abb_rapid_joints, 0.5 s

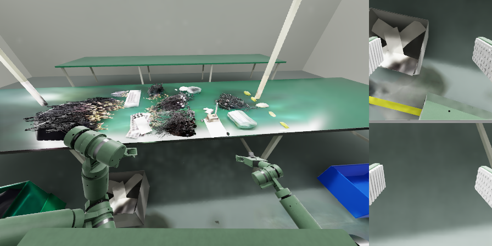R joints 111 -88 73 77 -8 -52 -157, 663 -428 -106, 73 -2 -68, -3 -100 -1, 85. L joints -115 -111 141 -129 38 145 -38, 472 307 143, 46 15 -88, 30 -95 0, 85. Torso joints 74. Base. Camera 110 1 648, 79 1 -62, 0 -100 0
T_ROB_R: MoveAbsJ [111.0,-88.1,73.2,77.2,-8.2,-52.3,-157.4], vmax, fine, tool0;
T_ROB_R: g_MoveTo 85.2;
T_ROB_L: MoveAbsJ [-114.8,-111.4,141.1,-128.7,37.5,145.1,-38.0], vmax, fine, tool0;
T_ROB_L: g_MoveTo 85.2;
Set_torso [74.1];
Set_base [0.0,0.0,0.0];

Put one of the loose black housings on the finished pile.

Set_base [19.9,1.4,-1.9];
